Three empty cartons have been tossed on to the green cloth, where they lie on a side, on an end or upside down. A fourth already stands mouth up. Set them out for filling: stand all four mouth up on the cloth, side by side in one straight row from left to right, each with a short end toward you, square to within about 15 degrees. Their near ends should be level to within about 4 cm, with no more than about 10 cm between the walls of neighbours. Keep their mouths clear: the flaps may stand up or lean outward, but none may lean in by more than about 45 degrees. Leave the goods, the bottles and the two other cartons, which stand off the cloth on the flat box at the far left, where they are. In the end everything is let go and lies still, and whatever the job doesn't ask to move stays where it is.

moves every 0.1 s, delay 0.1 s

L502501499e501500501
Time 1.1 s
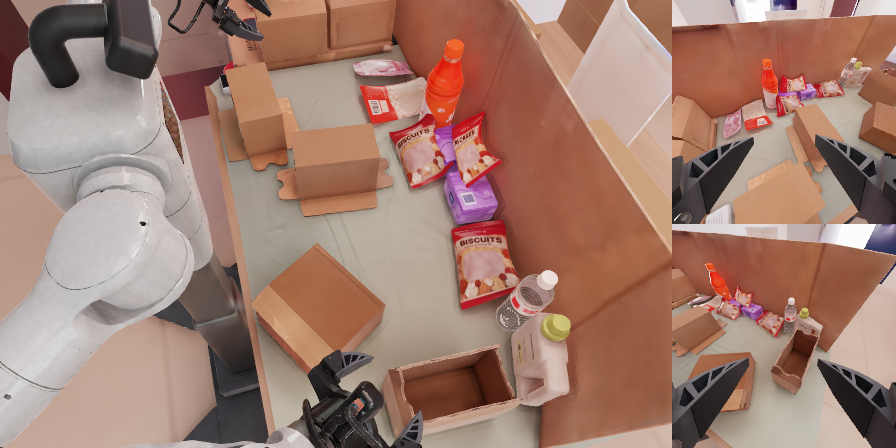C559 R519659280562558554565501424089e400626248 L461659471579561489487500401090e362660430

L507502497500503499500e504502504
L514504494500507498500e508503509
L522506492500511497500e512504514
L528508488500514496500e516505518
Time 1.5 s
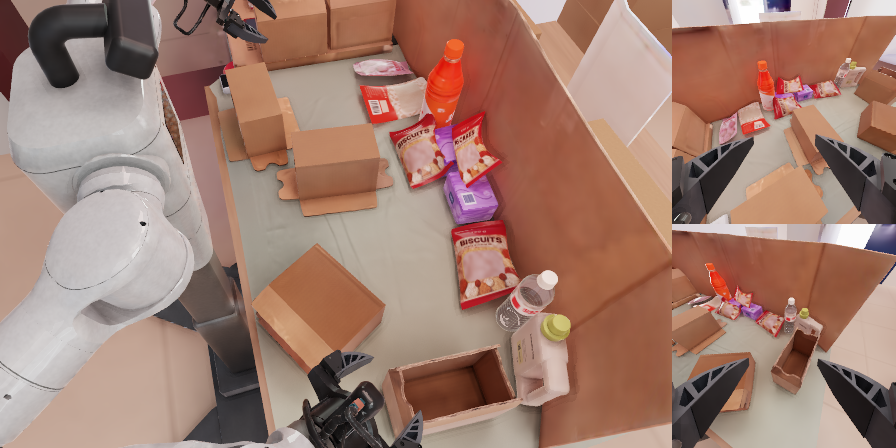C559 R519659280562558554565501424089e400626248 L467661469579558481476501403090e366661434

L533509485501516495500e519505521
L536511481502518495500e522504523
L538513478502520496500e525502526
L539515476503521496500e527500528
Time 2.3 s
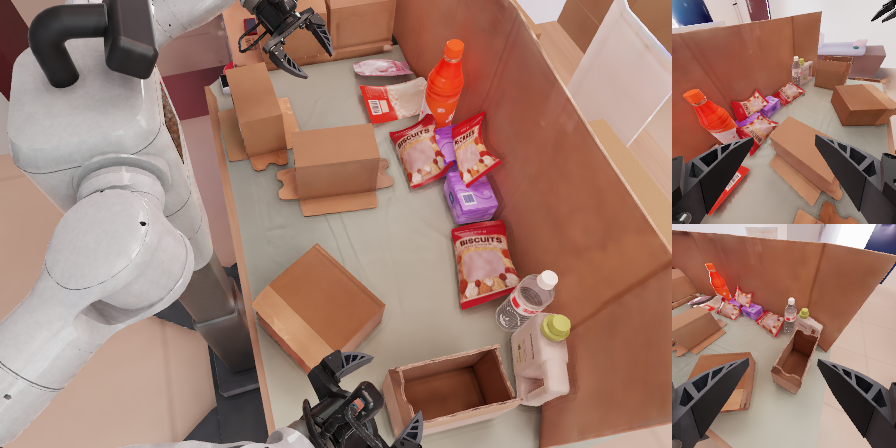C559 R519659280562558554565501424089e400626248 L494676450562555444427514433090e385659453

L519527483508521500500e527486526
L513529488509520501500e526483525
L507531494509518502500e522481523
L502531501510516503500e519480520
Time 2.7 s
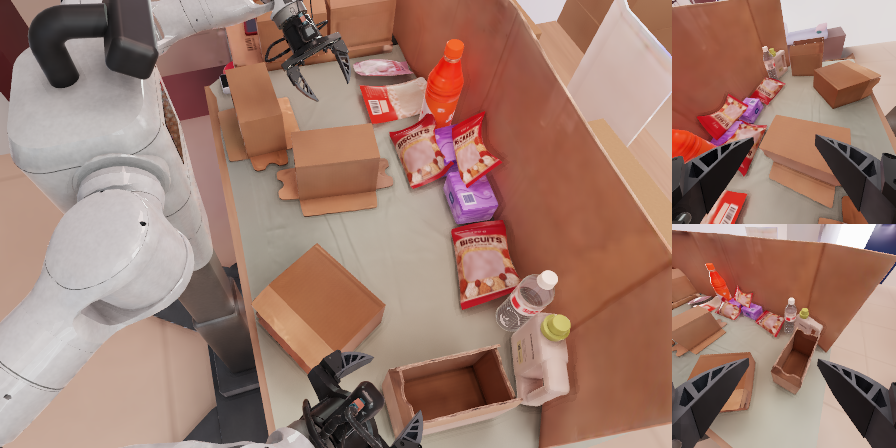C559 R519659280562558554565501424089e400626248 L498687445546562436413520456090e393654462

L497530508510514504500e516479518
L493528513509512503500e513479516
L490526517508510503500e510480513
L487522519508508504500e508482511
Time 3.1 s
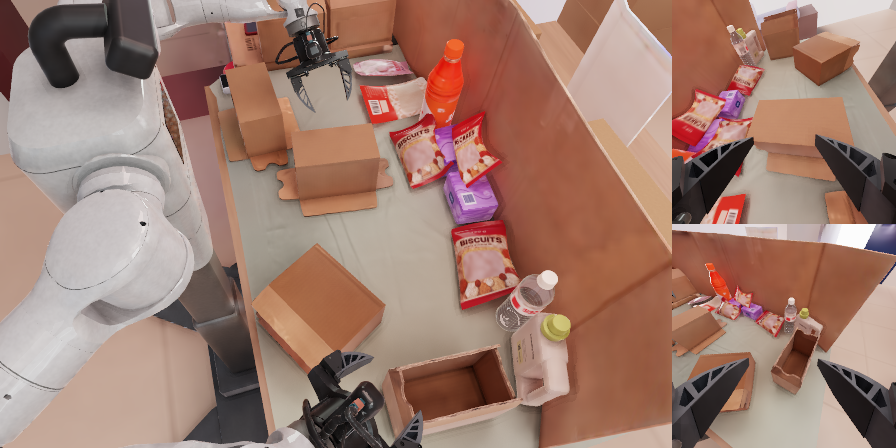C559 R519659280562558554565501424089e400626248 L495699449531571437405520475090e399646468

L488517519507506504500e506484509
L489514518506505503500e504487507
L491510514504504502500e503490505
L495505509502502501500e501494503
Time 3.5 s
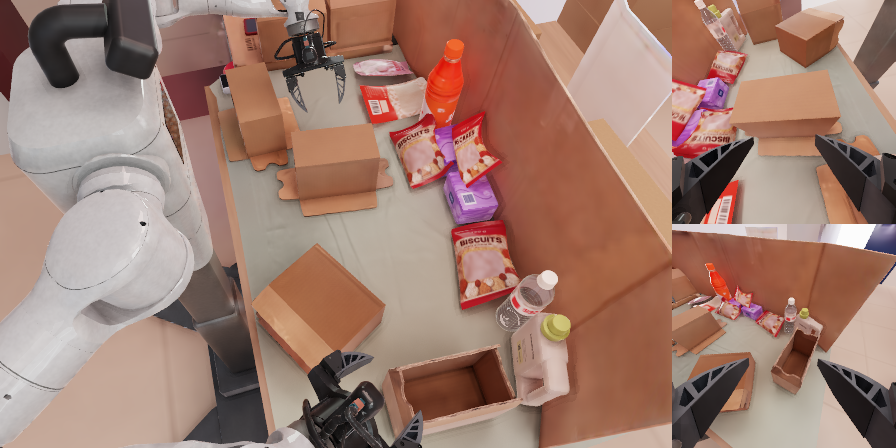C559 R519659280562558554565501424089e400626248 L490705456523578441403517484090e401641471

L499502504e500498501
hold
hold
hold
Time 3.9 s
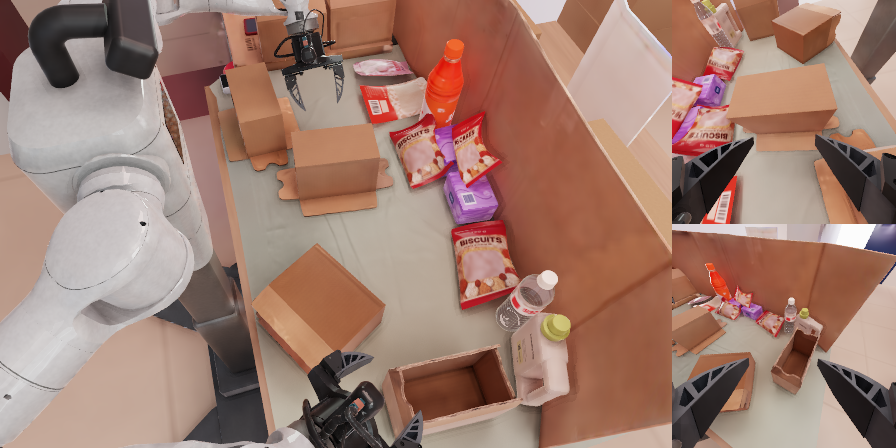C559 R519659280562558554565501424089e401626248 L490705457523578441403517485090e401640471

hold
R501501500499499500500e501499499
R504504501496498500500e506497496
R508509502492495499500e512494491
R512512504488492499500e519491487
R516516506484489498500e527488483
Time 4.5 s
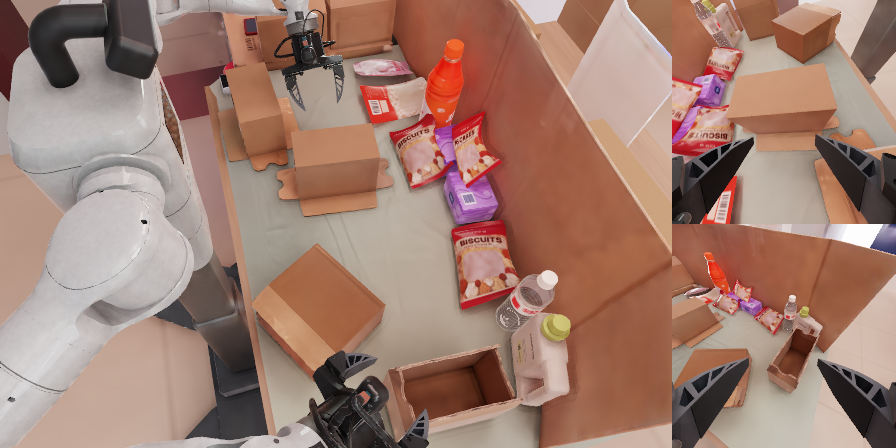C559 R522662280559563551570492429089e406624245 L490706457523578441403517485090e401640471

R520518510481486497500e534487482
R522521515480483496500e541486481
R525522521479480495500e547486483
R526524527478477494500e554486485
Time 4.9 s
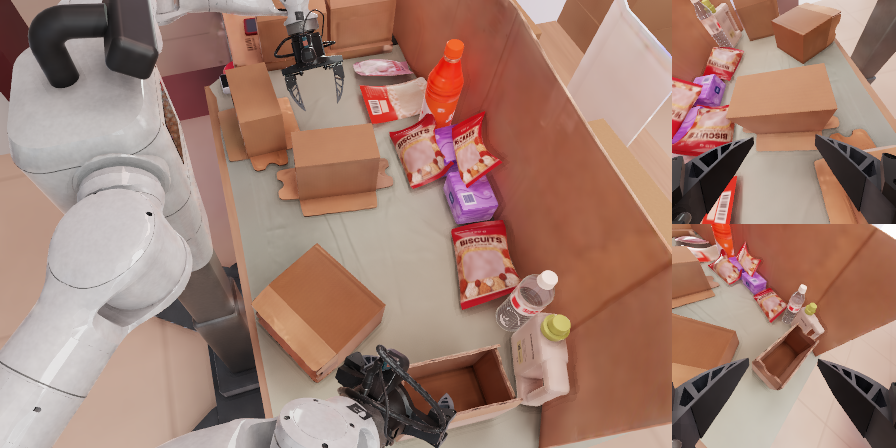C559 R532671287552574543584466457089e423618238 L490706456523578441403517485090e401640471

R526525536479473492500e559488489
R524527545480471491500e563491494
R521528555481469491500e566495499
R515529565483466490500e568499506
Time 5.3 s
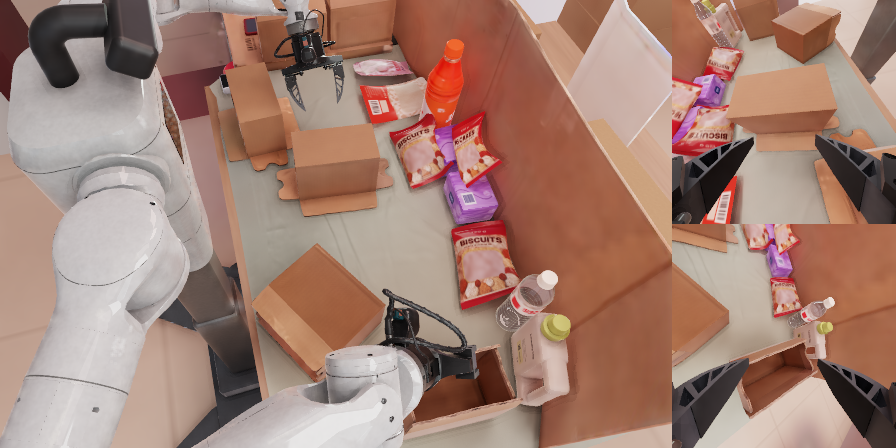C559 R542681305546579541585448506089e447616237 L490706456523578441403517485090e401640471

R508529573486464489500e567503512
R499531580488463489500e565507518
R490529586491463488500e562512524
R478528589495463489500e557516529
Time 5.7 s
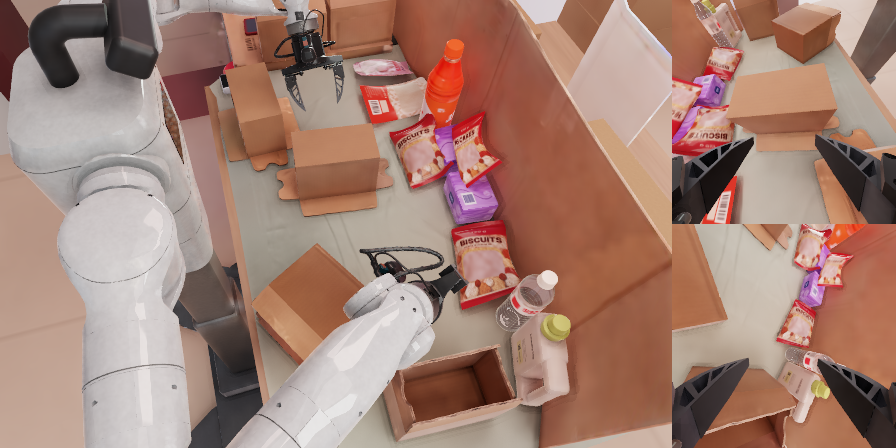C559 R543691333538579548563440549089e469618242 L490706456523578441403517485090e401640471

R467527588497463490500e552519533
R459524585499465491500e546521536
R452520581501467492500e540523537
R448517574502469492500e533523538
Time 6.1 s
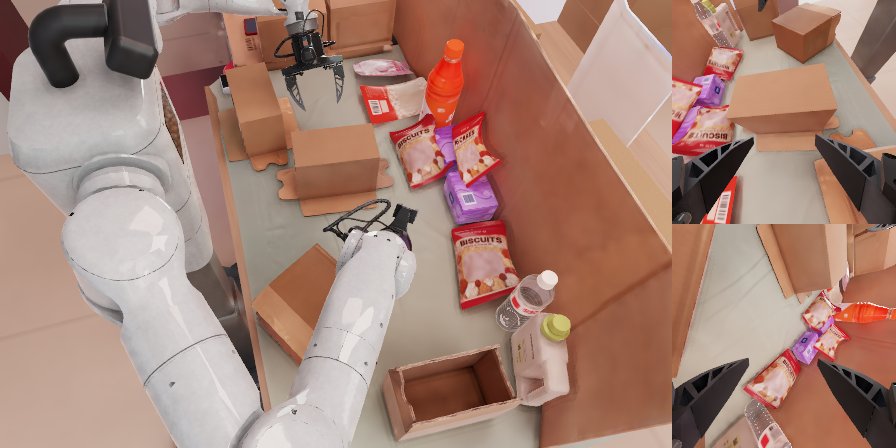C559 R525701370520575563517434573089e489626257 L490706456523578441403517485090e401640471

R446513566503472493500e527522536
R447510557504475495500e521521534
R452507547504479496500e516518530
R460504536503483496500e511515524
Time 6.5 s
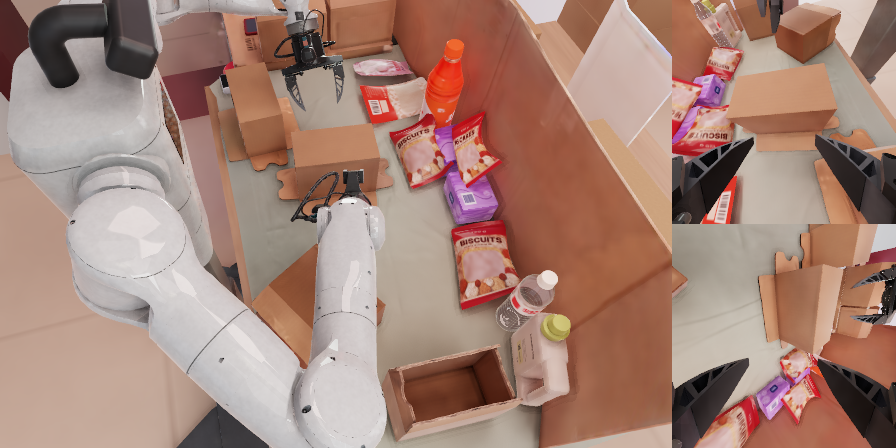C559 R508704390506571570489431571089e497633268 L490706456523578441403517485090e401640471

R469502525503488497500e507511518
R482501515502493499500e504506510
R493502506e502503505
R499501501
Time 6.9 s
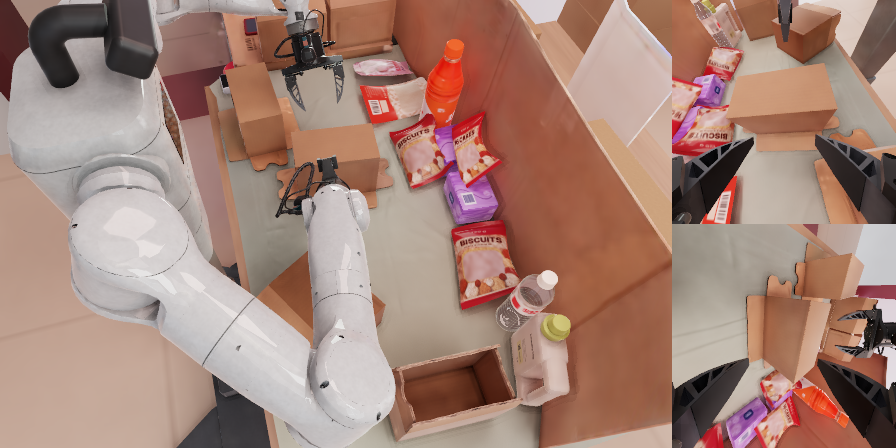C559 R499705397499569572480429568089e500636273 L490706456523578441403517485090e401640471

hold
hold
hold
R499505504500500499460 L500503498500500500492
R499510507500500499460 L500507496500500500492
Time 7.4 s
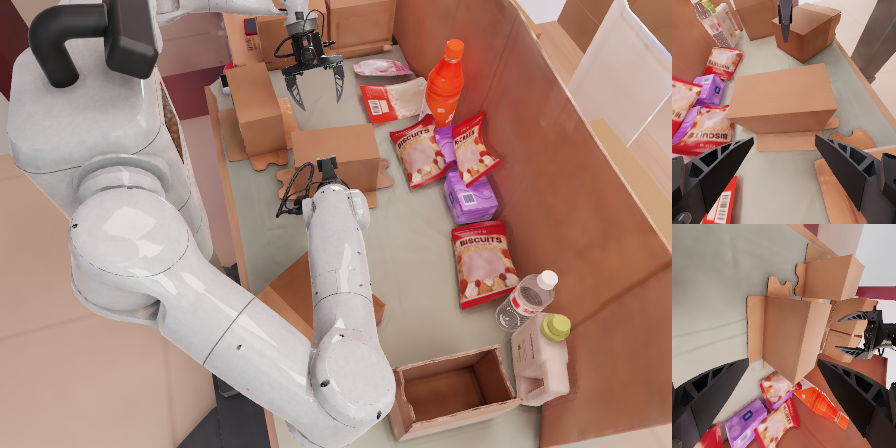C559 R499706397500569572479429568067e500637275 L490706456523578442403517484085e401640471

R497513509500499499464 L499510494500500500495
R498510506500500499483 L499507495e500492503
R498510506499500499493 L499507495e501490504
R499511508 L499506498
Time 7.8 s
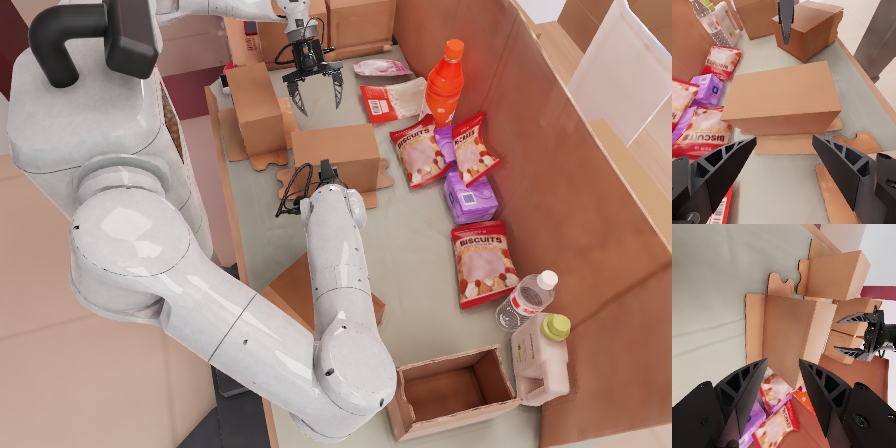C559 R499709400501569572478430568040e501639277 L490709454523578442403517484083e401640472

R498513509500499499500 L500507496
R498510506 L500506496
R498511505 L500507495
R499512507499500499500 L500508494
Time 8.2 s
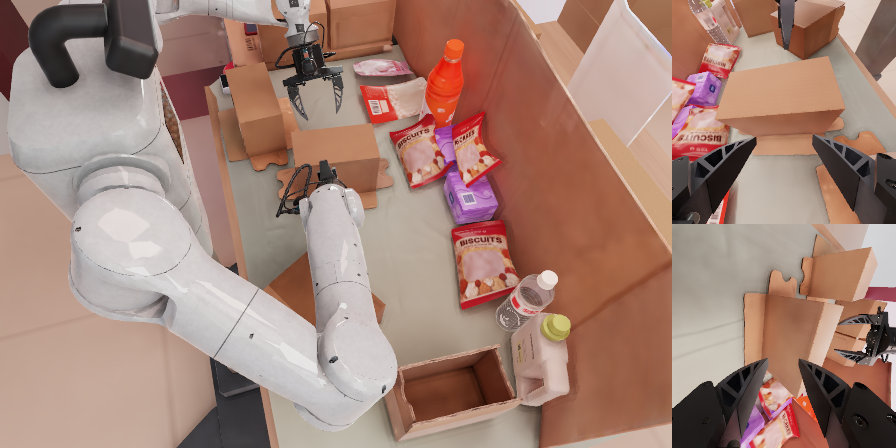C559 R499714403501569572476430567040e501642281 L491712453523578442403518484083e402640472

R498514508 L500509494e501498501
R498510506500499499500 L499507495e501495502
R498510506 L499506498
R498512507499500498500 L501506497
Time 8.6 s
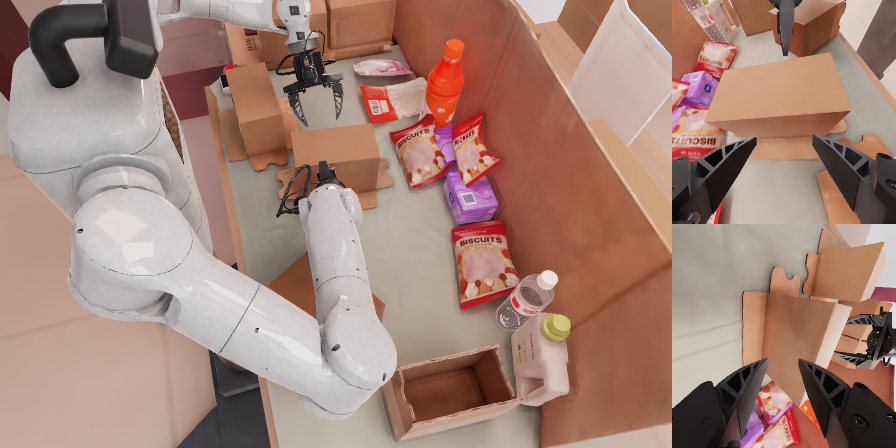C559 R499717405501569572475430567040e502644284 L491715451523578442403517484083e402640472

R498513509 L501508495
R498509507 L500506496
R499509507 L500507496
R498511508500499499500 L500508495
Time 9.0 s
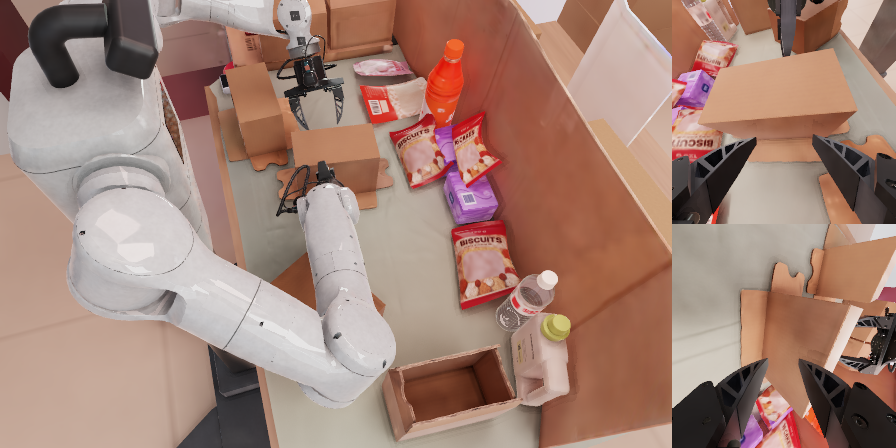C559 R498721409503570572474431568040e502647289 L491718450523578442403518485083e402641471

R497512508 L500509493500499501500
R498509506 L499506495
R498505508 L499503492
R498502509 L500501490
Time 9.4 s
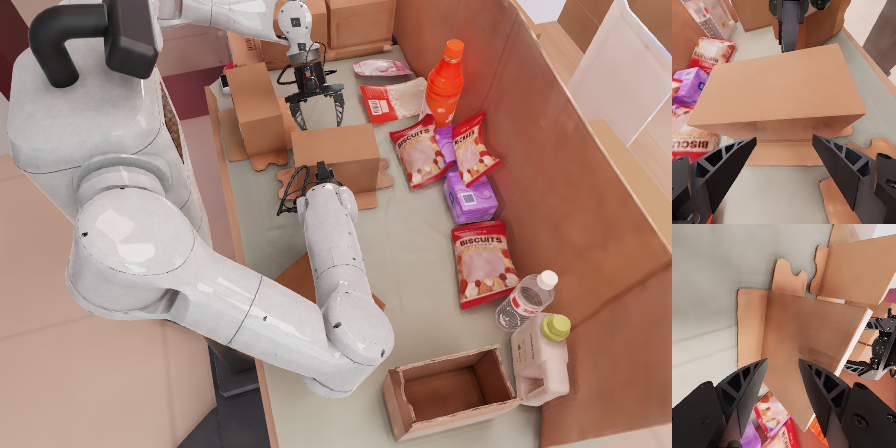C559 R498724411503570572473431568040e502648292 L491720448524578442403517483083e402642471

R497501510 L501501489
R499500509 L501501490
R499500508 L500500491
R498500507 L500500492
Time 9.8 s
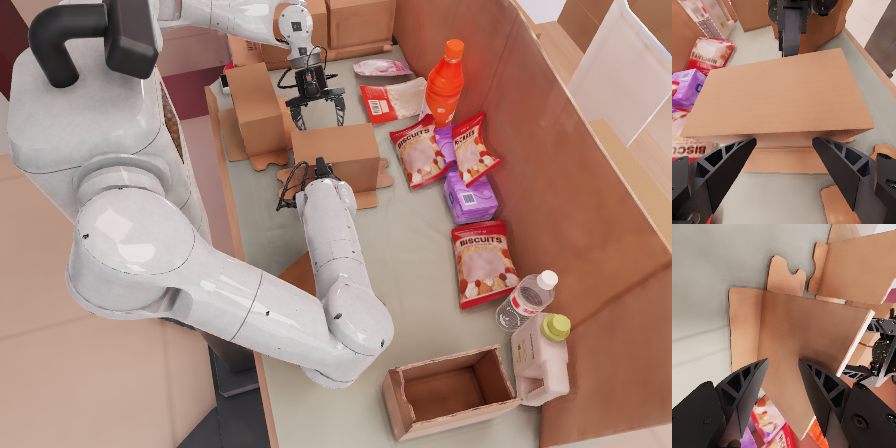C559 R498725414503570571473432568039e502649294 L492720445524579443403517483083e402642471

R497498506 L500499493
R497497505 L500499492
R496497505 L500499492
R496497505 L500499492
R496497505 L500499492
R496497505 L500499492
R496494505 L500496492
R496492505 L500494492
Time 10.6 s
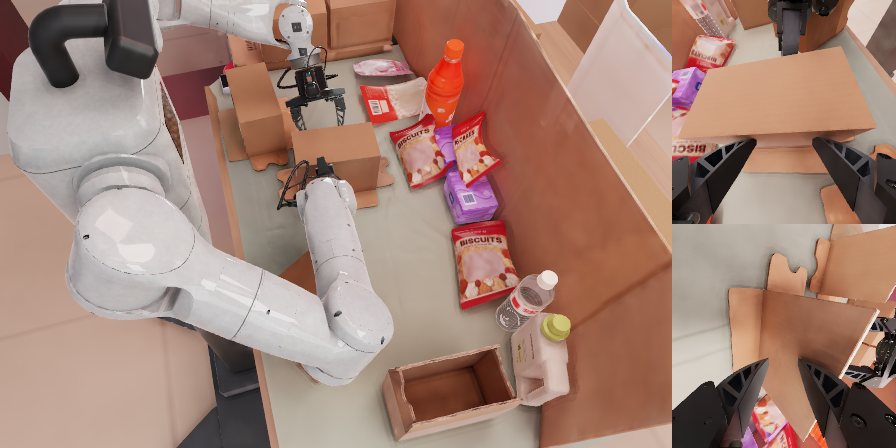C559 R498725414503571570473433569038e502649295 L492720445523579444403517483083e402642471

R496486505 L500488492
R497481505 L500484493
R498478506 L501482494
R497482506 L500486493
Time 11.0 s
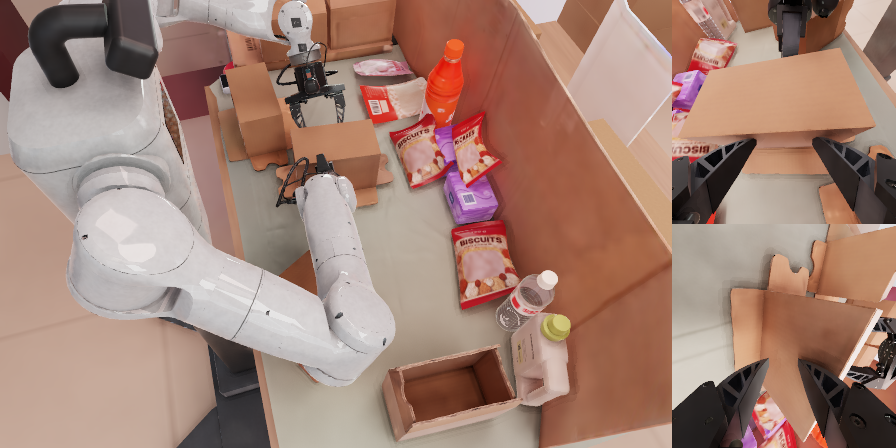C559 R498721414503571570474433569038e502648294 L492716445523579443403517483083e401640472

R497488506 L501492493
R497492506 L500496493
R497493505 L500497493
R497493505 L500497493
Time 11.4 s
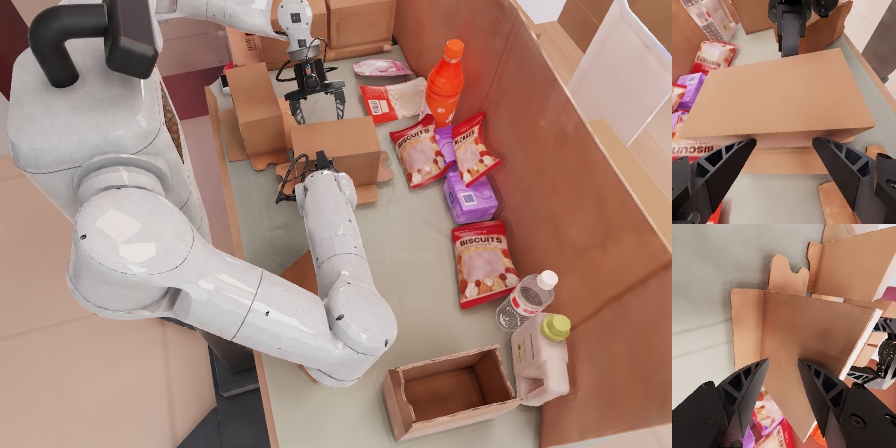C559 R498720414503571570474433569038e503646293 L492714445523579444403517483083e400638472

R497493506 L501497493
R497493506 L501497493
R497493506 L501497493
R497493506 L500498493
R497493506 L500498493
R497493506 L501498493
R497493506 L501497493
R497493506 L501497493
R497493506 L500498493
R499488504503497498500 L500492491495500495500
R501482503503495498500 L500487489491499490500
R500480502504494498500 L499486489491498490500
R499480503504494499500 L498487489492498491500
R499480502504493499500 L498486488493499489500
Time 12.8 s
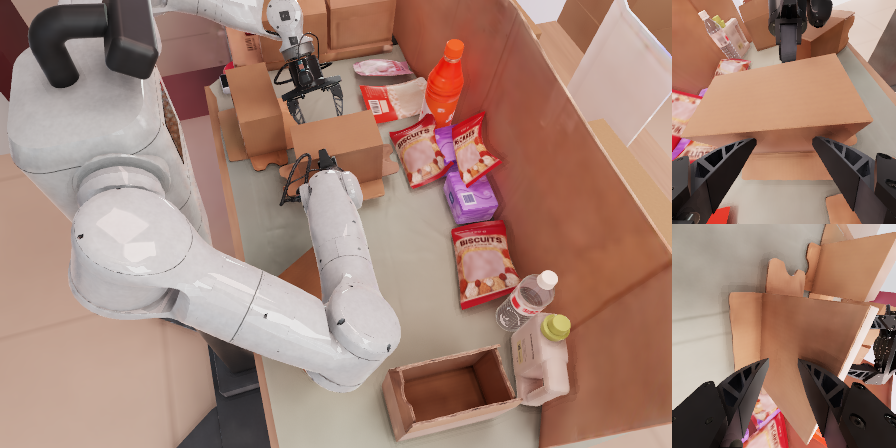C559 R500715413501570572468433566038e504644291 L492710443535569437406528478083e396634473

R499479502504493499500 L499485488493499489500
R497485503504496499500 L498490489495500494500
R498485503504496499500 L499489489497500493500
R500483502504494499500 L501486488497500489500
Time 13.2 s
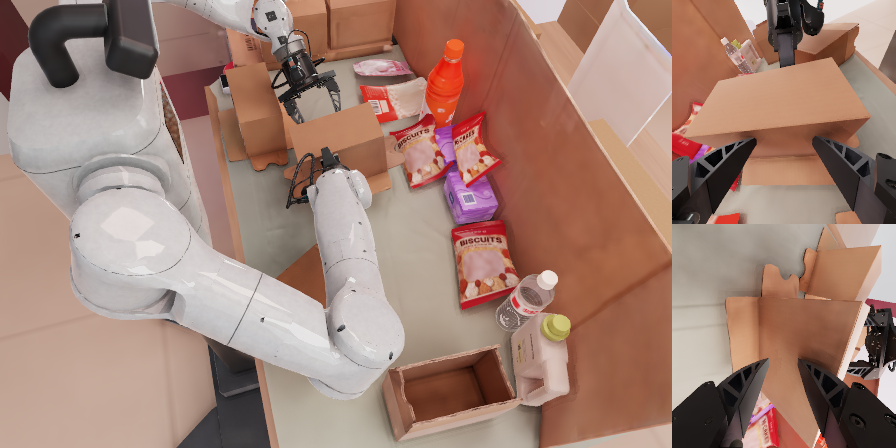C559 R502711412499568574463431563038e504641288 L492706441545561435411538475083e394627474

R501481502504493499500 L500484487496500488500
R498486503503495500500 L499489489497500492500
R499486503504495500500 L500489488498500492500
R500484502504494499500 L501485487499500488500
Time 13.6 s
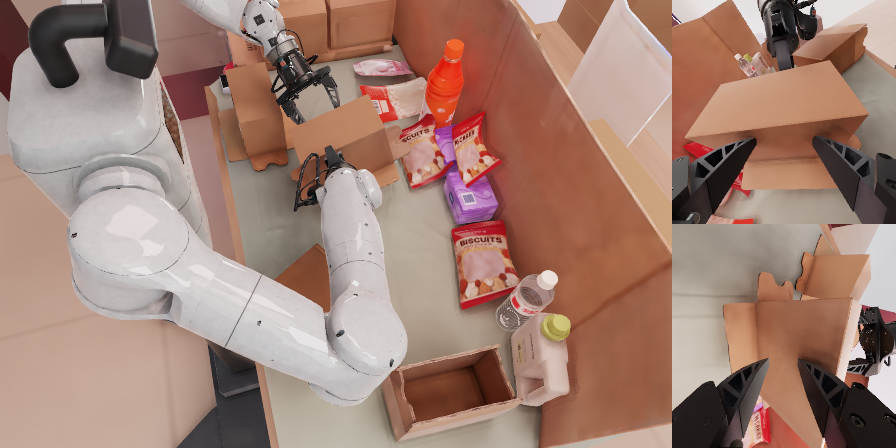C559 R504706410494565576457430557038e505638286 L493701440556552435419552472083e393619475

R502483501504494499500 L501484485498500487500
R501484501504493499500 L500485485499501487500
R502484501505493499500 L502484484500501486500
R502485501504494499500 L501485485500501488500
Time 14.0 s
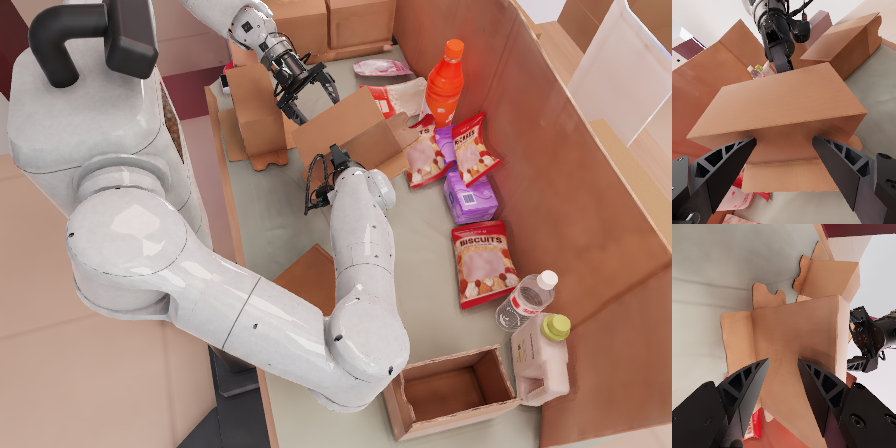C559 R507702409490563577452429551038e505635284 L494697438565543437430566473083e394613476

R502486501504494499500 L501485484501501487500
R503485501505493499500 L503484484503501485500
R501488502504495500500 L502488485501502489500
R502489502503495499500 L503488485502503488500
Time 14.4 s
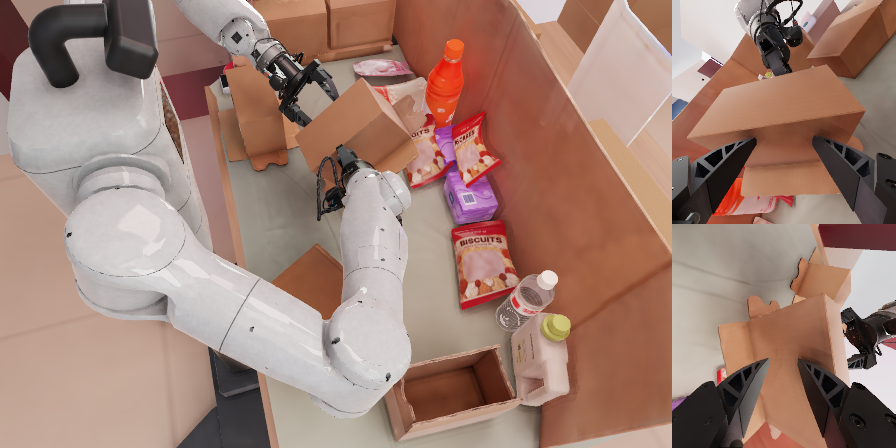C559 R510699407486560578447429545038e505633282 L496693435572534439444580477083e395612476

R504487502504493499500 L504488485504503484500
R505487502505493499500 L505488484504503482500
R506489502505494498500 L505490484504504482500
R504491503505494498500 L506493487505505483500
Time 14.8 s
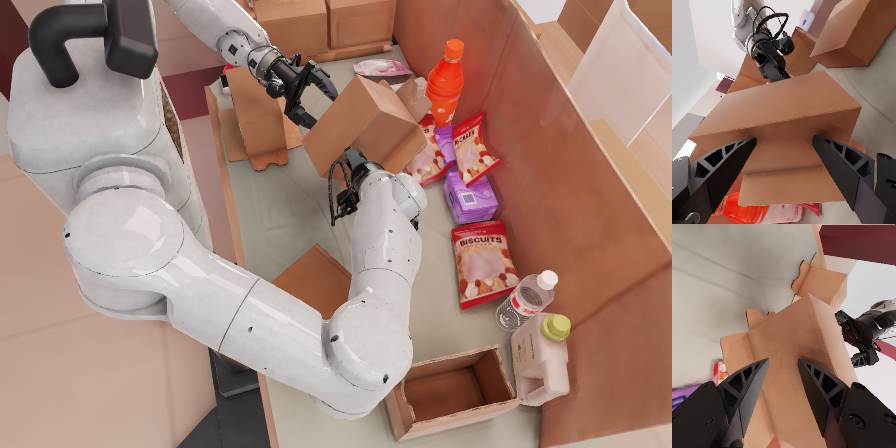C559 R514697406482558579441429538038e505632282 L498690432576521439464593487083e393618475

R502492504505494499500 L506494488506506483500
R501493505504494499500 L507496490507506483500
R501494506504494498500 L507497491507506483500
R500496506504495498500 L508499492508507484500
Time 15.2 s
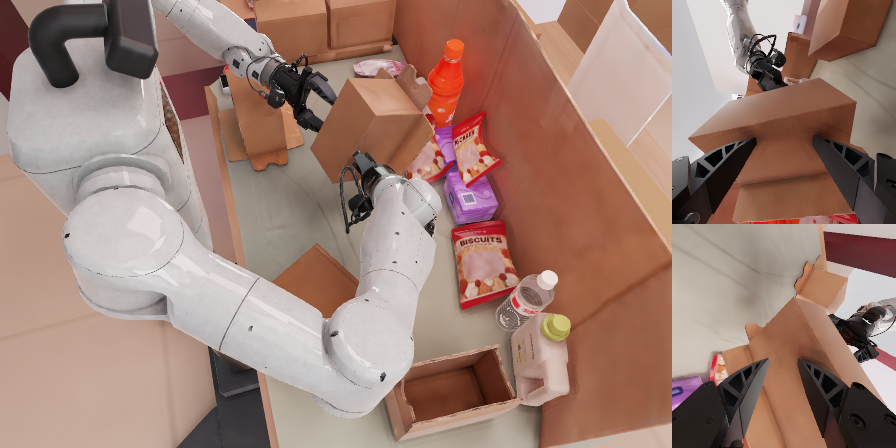C559 R518697405480556580437430533038e505632283 L499690430575512435484599499083e391628473

R499497506504495499500 L508500493508507484500
R498498507504495499500 L508501494508508485500
R497500507504495498500 L508503494509508485500
R496502507504495498500 L508504495510508485500
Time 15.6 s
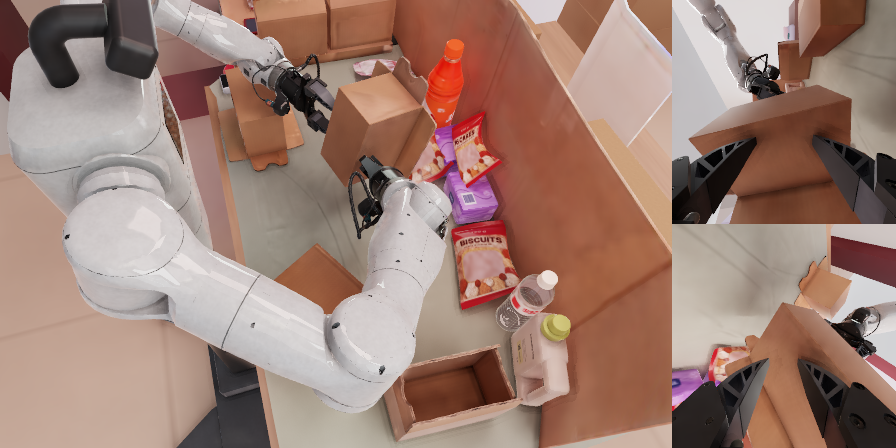C559 R522699404479555581432432528038e506632284 L502692428568506427508598516083e393641469

R496503507503495499500 L508505495509508486500
R496503507503495499500 L508505496509508487500
R496503507503496498500 L508504496509507487500
R493502507503497499500 L507502497506505491500
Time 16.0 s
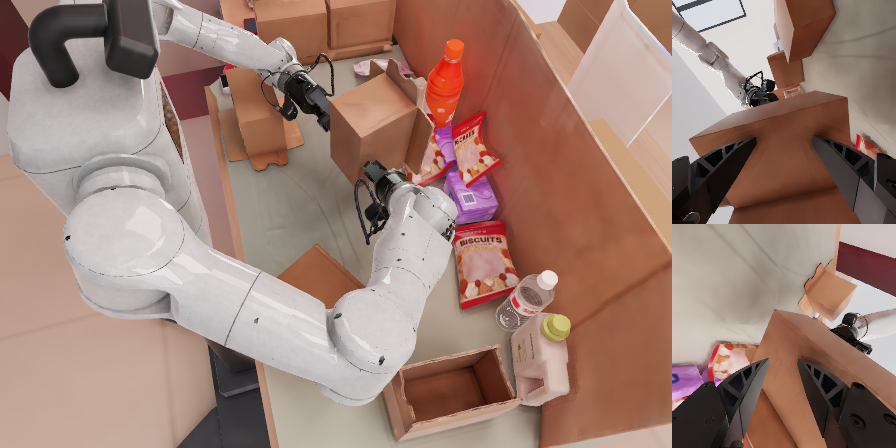C559 R524701405478554581429434524038e506633286 L503695428561506421525593527083e397647467

R493502507502497500500 L506502497505504493500
R493502507502497500500 L505503496506505492500
R493502508502497499500 L505503496506505492500
R492501507502497500500 L505501496504504494500
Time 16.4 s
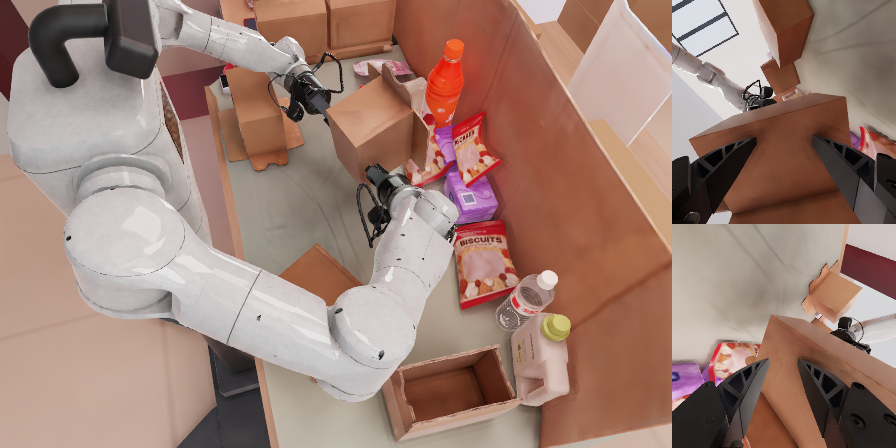C559 R525703405479554581427436523038e506634287 L504697428557508418536587533083e401650467

R492500507502497500500 L504500496504503495500
R492500507502497500500 L503501496504503494500
R492500508502497500500 L503502496504503494500
R492501507502497500500 L503502496503503495500
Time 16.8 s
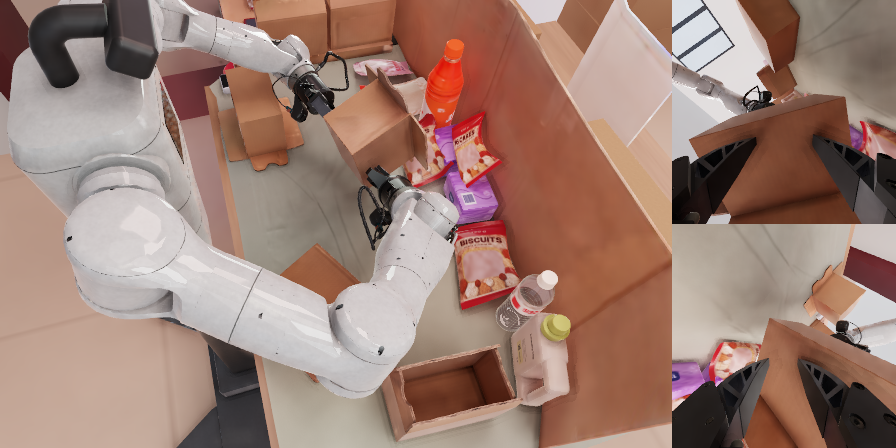C559 R526705405479554581425437522038e506635289 L505699428554510417543582537083e404651466

R492500507503498500500 L503501496503503496500
R492499507502498500500 L503501495502503496500
R491498507 L502499495501502497500
R492498507502498500500 L502499495501502498500
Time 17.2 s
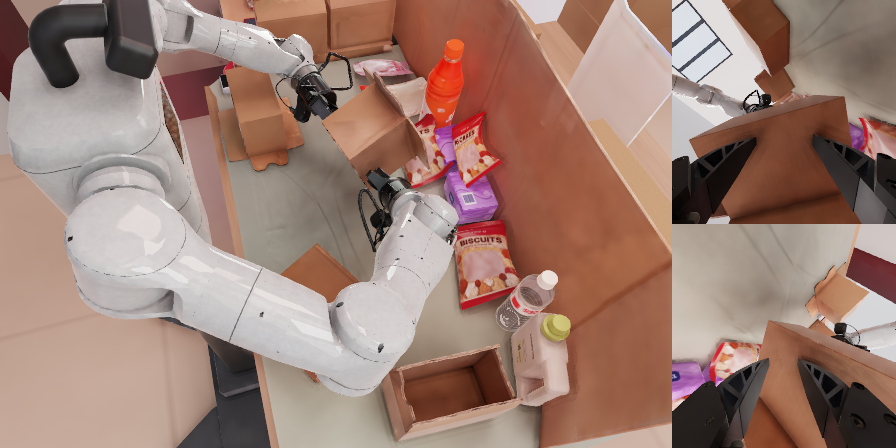C559 R526707405479554582424438521038e506635289 L506700429552511416547579540083e406652466

R492498507502498500500 L502500495502502497500
R491498507502497501500 L502500495502502497500
R491498507502497501500 L502500495501502497500
R491498508502498500500 L502500496501502497500
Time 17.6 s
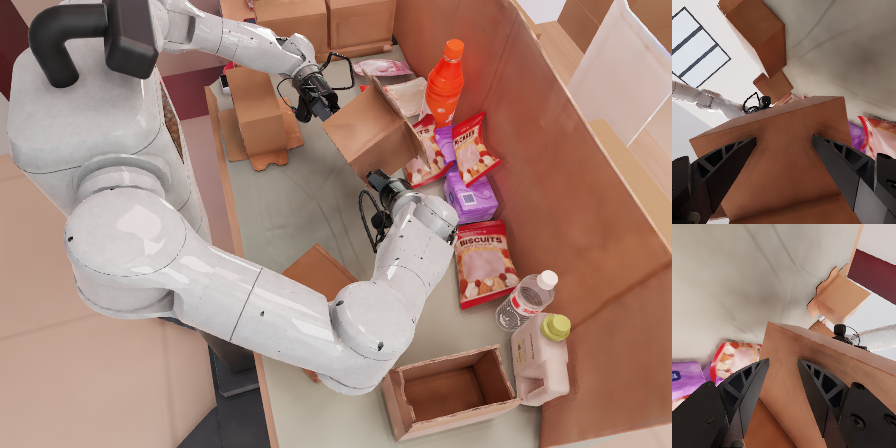C559 R526707405479554582423439520038e506636290 L506701429551513415550576542083e407652466

R492498508 L502500496501502497500
R491498507502498500500 L501500495502502497500
R492498507502497500500 L501501495502502497500
R492499507502497501500 L501501495502502497500
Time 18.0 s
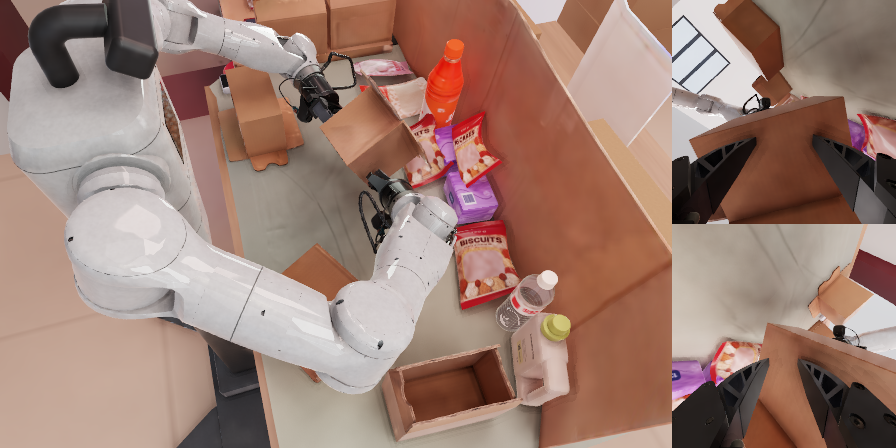C559 R526708405480554582422440520038e506636290 L506702429550514415553573543083e408653466

R492498507 L502500496501502497500
R492498507 L502500495501502497500
R492497507 L502499495
R491497507 L501499495
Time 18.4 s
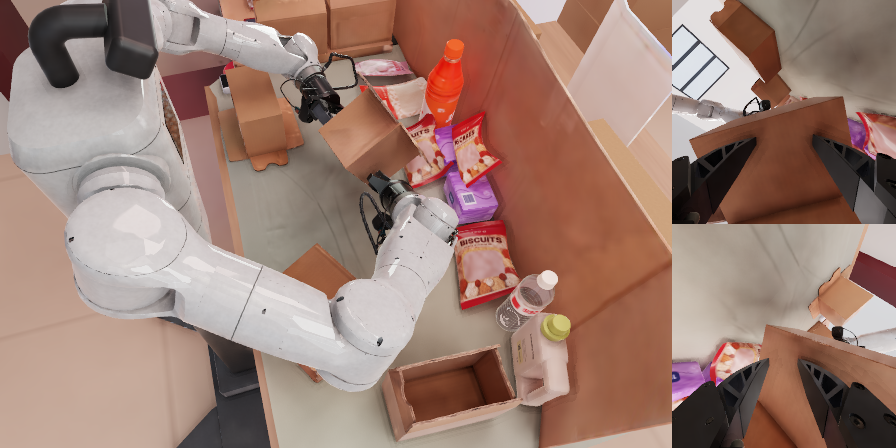C559 R527709405479553582423440520038e506636291 L507703429549515414556570544083e409653465

R491496507 L501498495
R491496507 L501498495
R491496507 L501498495
R491496507 L501498495
R491496507 L501498495
R491496507 L501498495
R491496507 L501498495
R491496507 L501498495
R491496507 L501498495
R491496507 L501498495
R491496507 L501498495
R491496507 L501498495
R493501507502498499500 L502503496504503494500
R495505508502498497500 L503508497509505489500
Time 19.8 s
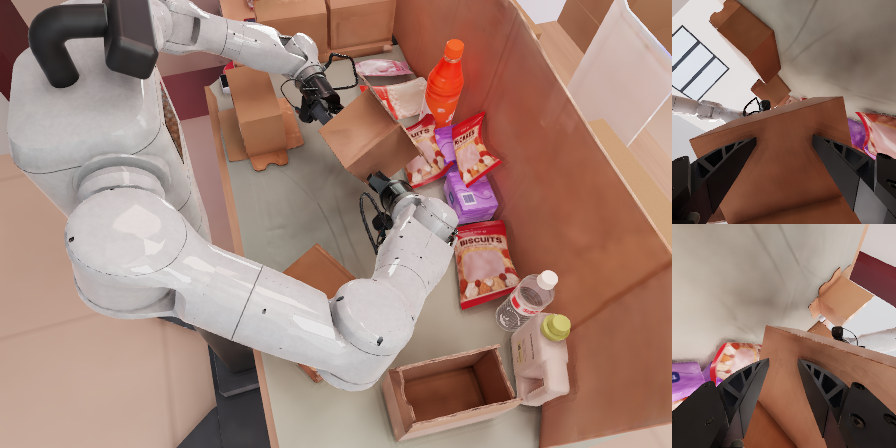C559 R527710406480553582421441519038e506637292 L507704429548517414560565546083e410653465

R495508508502497497500 L505510498511506488500
R495509508502497497500 L506510499512506488500
R495510508502498497500 L506510499512506488500
R495510508502498497500 L506510499512505488500
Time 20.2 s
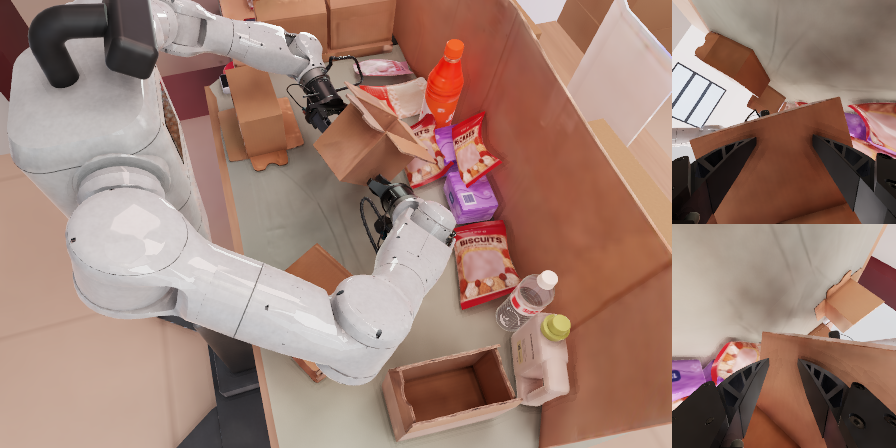C559 R528714407482554582418445518038e506639293 L508709430545524414572548551083e413654465

R495510508502499496500 L506510499512505488500
R495510508502499496500 L506511499512505488500
R493506507 L504505498506504493500
R493505507502499498500 L504506498506503493500
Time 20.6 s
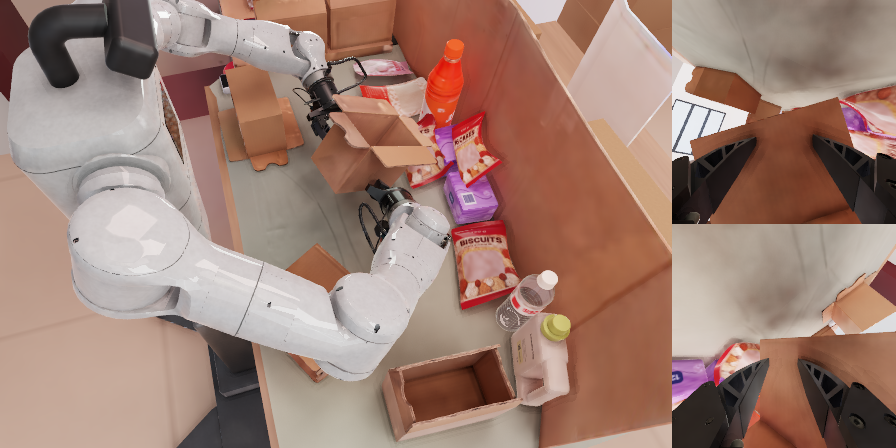C559 R529719408485554583415450517038e506641295 L509714431543532416580529552083e415654465

R495508507502499497500 L505509499510504490500
R494507506 L504506497507503493500
R494507507501499498500 L505505498506504493500
R494508507501500496500 L506508499509505490500
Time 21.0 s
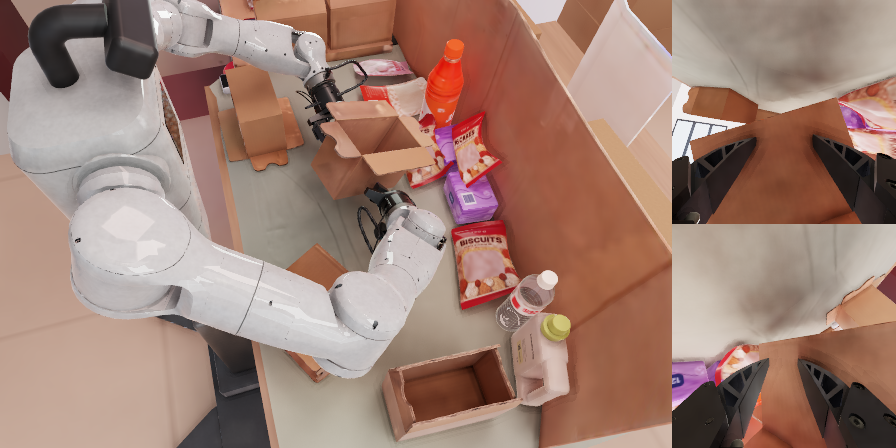C559 R530723408489554584413455518038e505643296 L510719433543539418586511550083e417654465

R494507507 L505507498507504492500e506497501
R493506507502500498500 L504507498507504493500e505497502
R494507508502501496500 L505509501509505491500
R493507507501500497500 L504507499507504493500
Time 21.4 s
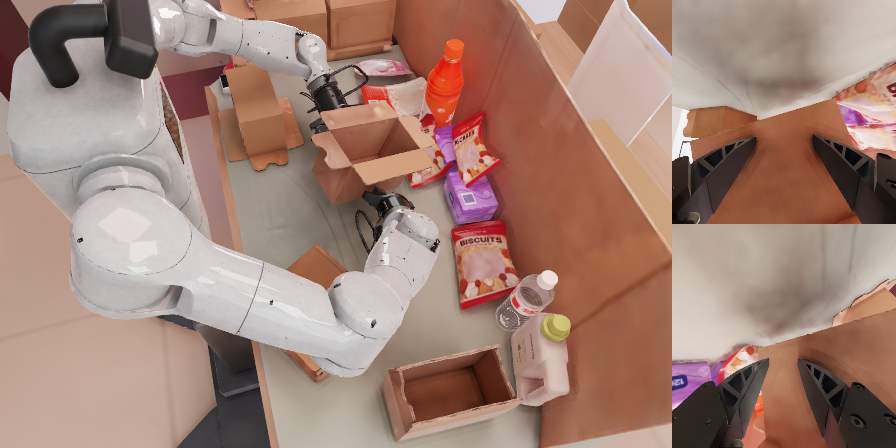C559 R530727409494554584411459520038e504645297 L511723434543544421589496546083e418653465

R493506507501501497500 L505508499507503493500
R494508507501502496500 L506509500508505491500
R492508506501501497500 L505508498507505493500
R493507507501502497500 L506508499507504493500
